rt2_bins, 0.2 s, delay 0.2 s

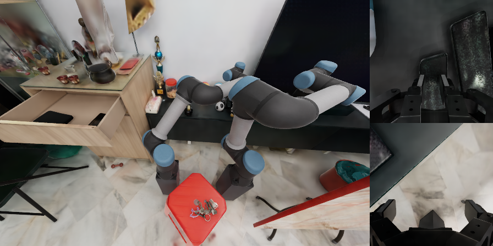R 333 -531 755, 2 -1 -100, -66 -75 -1, 85. L 650 -236 620, 2 0 -100, -20 -98 0, 19. Camera -328 115 1277, 68 4 -73, 8 -100 1

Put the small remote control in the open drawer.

0 128 128 128 128 128 128 0 125 129 128 128 129 128 143
